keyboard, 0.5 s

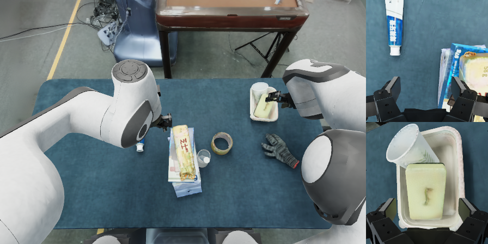R 404 753 418, -25 91 32, 93 32 -18, 78. L -106 639 247, 0 100 0, 99 0 14, 65. Camera 875, 0 92 40, 100 0 0

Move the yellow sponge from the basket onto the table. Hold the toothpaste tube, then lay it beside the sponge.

L> a51 f36 w28 e1
